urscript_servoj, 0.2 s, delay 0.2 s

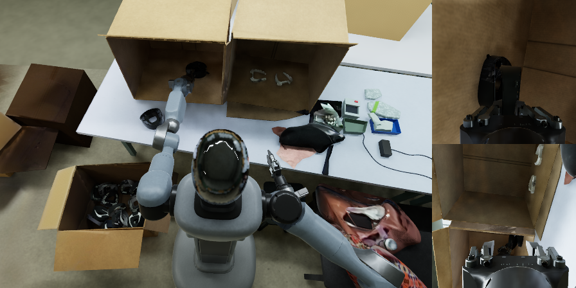R joints -135 35 41 132 122 17 -33, 317 -234 190, 94 33 -4, 0 -11 -99, 54. L joints -2 -85 -14 -23 -116 3 -22, 915 194 99, 87 -13 -48, 49 12 86, 21. Camera -190 5 1242, 46 2 -89, 6 -100 1
servoj([-2.3558, 0.6056, 0.7095, 2.3046, 2.1360, 0.3027, -0.5807]) # right
rq_move(121) # right
servoj([-0.0319, -1.4800, -0.2501, -0.4049, -2.0227, 0.0441, -0.3793]) # left
rq_move(203) # left

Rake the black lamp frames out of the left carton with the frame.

rq_move(119) # right
servoj([0.2762, -1.3385, -0.2060, -0.9589, -2.1201, -0.0911, -0.5858]) # left
rq_move(255) # left
